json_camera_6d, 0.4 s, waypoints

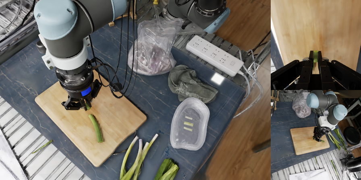R -159 50 751, -3 49 87, 74 -58 35, 12. Camera 754, 4 -49 -87
{"arm": {"position": [-0.159, 0.050, 0.751], "rotation": [-0.677, -0.651, 0.342, 0.735, -0.578, 0.355], "gripper": 0.012}}

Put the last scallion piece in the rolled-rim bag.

{"arm": {"position": [-0.118, 0.023, 0.707], "rotation": [-0.723, -0.614, 0.318, 0.690, -0.614, 0.383], "gripper": 0.012}}
